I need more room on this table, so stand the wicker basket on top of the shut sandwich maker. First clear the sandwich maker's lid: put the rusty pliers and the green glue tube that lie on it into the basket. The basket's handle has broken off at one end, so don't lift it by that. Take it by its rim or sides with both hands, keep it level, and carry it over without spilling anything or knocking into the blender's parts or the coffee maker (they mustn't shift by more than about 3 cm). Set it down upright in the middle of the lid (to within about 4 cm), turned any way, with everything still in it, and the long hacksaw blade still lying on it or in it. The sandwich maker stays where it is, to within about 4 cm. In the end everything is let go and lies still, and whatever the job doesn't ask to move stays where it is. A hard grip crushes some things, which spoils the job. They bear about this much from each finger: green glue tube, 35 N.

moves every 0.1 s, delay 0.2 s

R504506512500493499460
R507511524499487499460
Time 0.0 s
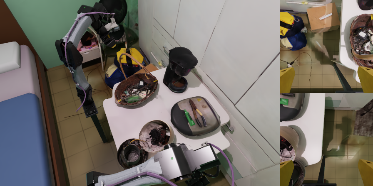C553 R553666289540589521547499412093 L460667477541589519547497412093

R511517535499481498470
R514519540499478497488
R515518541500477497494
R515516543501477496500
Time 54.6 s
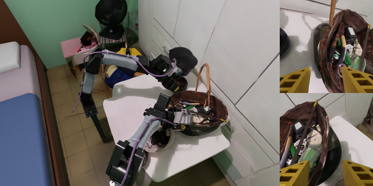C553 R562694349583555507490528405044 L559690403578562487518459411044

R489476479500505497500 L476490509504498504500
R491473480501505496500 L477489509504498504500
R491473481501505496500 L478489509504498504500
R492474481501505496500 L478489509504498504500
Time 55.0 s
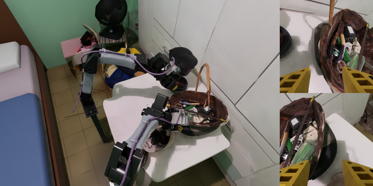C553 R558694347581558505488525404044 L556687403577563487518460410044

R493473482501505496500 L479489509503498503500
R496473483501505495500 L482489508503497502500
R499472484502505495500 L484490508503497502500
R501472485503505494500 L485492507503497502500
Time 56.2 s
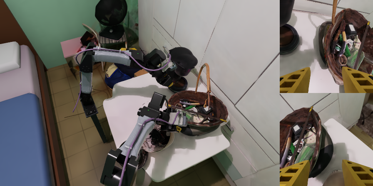C553 R555686342583555503486527405044 L549683405575565491521464409044

R501503501 L502502499
R500503501 L502501499
R500503501 L502501500
R500503501 L502501500
R500503501 L502501499
R500503501 L502501499
R500503501 L502501500
R500503501 L502501500
R500503502 L502501500
R500503502
R500503501
R500503501
R500503501
R500502501
R500502501
hold
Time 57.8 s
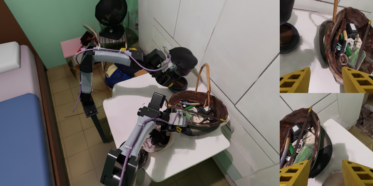C553 R555687342584555502485526405044 L549684405575566491521464409044

hold
L501498500
L501498500
L501498500
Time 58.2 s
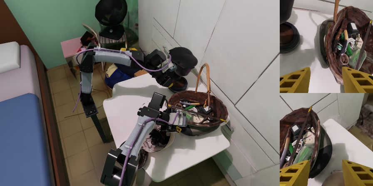C553 R555687342583555502485526404044 L549685406574566491521464409044

L501498500
L501498500
L501498500
L501498500
L501498500
L501498500
L501498500
L501498500
L501498500
hold
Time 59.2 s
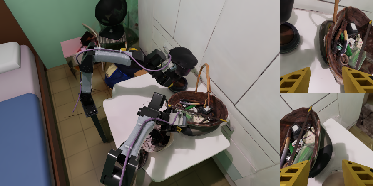C553 R555687342583555502485526404044 L549684406574566491521464409044

done
